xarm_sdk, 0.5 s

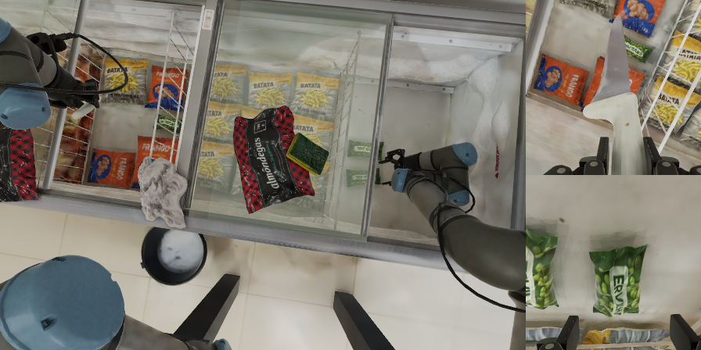R 640 -282 110, -20 54 -82, -97 -23 9, 79. L 651 617 576, -6 2 -100, 38 -92 -4, 32. Camera 462 83 1343, 9 7 -99, 14 -99 -6
right.set_servo_cartesian([640.0, -282.1, 110.0, 174.0, 34.4, -80.3])
right.set_gripper_position(762)
left.set_servo_cartesian([651.1, 616.7, 575.9, -177.8, 2.9, 22.6])
left.set_gripper_position(308)

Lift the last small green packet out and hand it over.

right.set_servo_cartesian([639.9, -282.2, 109.8, 174.1, 34.4, -80.3])
left.set_servo_cartesian([668.1, 560.2, 713.5, -179.2, -3.1, 36.7])
left.set_gripper_position(0)
